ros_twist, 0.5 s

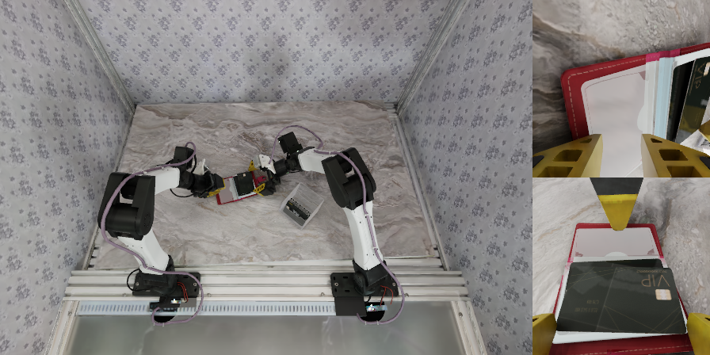R 356 42 33, -19 88 -44, 98 22 2, 84. L 324 164 24, 20 -62 -76, 18 -73 65, 23. Camera -167 -1 955, 50 0 -87, 0 -100 0

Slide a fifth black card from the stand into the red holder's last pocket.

right_twist: {linear: {x: 0.001, y: 0.000, z: 0.001}, angular: {x: 0.00, y: 0.00, z: 0.00}}
right_gripper: {position: 0.082}
left_twist: {linear: {x: 0.000, y: 0.001, z: 0.000}, angular: {x: 0.00, y: 0.00, z: 0.01}}
left_gripper: {position: 0.022}
